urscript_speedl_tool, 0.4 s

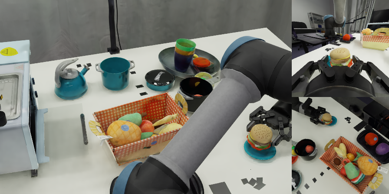R 362 876 934, -70 21 -68, -70 0 71, 85. Camera 915, 0 61 79, 100 0 0

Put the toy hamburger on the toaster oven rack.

speedl(in_tool([-0.001, 0.000, 0.002, 0.00, -0.01, 0.01]), a=5)
rq_move(165)
